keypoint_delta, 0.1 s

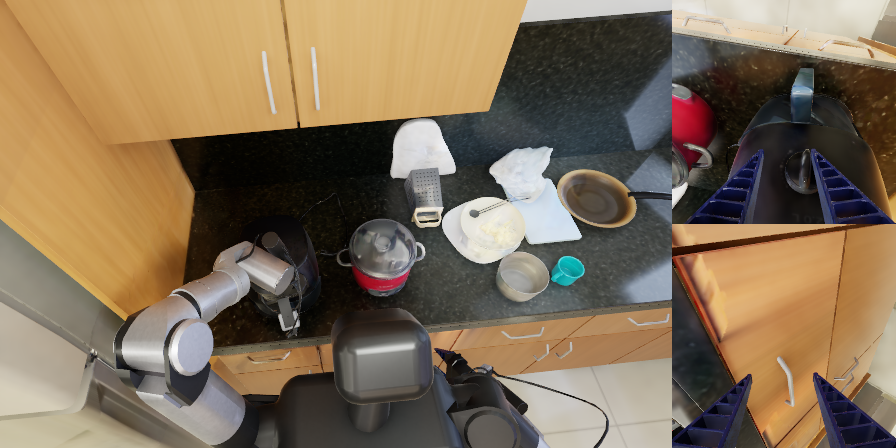R 277 1289 372, -30 62 73, -1 76 -65, 60. L -149 995 456, 9 98 17, -96 13 -24, 49. Camera 1192, -2 82 57, 100 3 0

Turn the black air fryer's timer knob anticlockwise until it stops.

R500500500500497503500504497 L504503500495500499504499501
